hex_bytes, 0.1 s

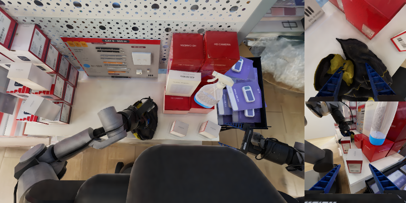R 332 748 60, -85 37 38, 41 0 91, 91. L -43 813 159, 36 87 33, 67 1 -75, 60. Camera 838, 0 96 28, 100 0 0

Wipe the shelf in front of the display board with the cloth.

80080080080080080016780A80D80680080080069C
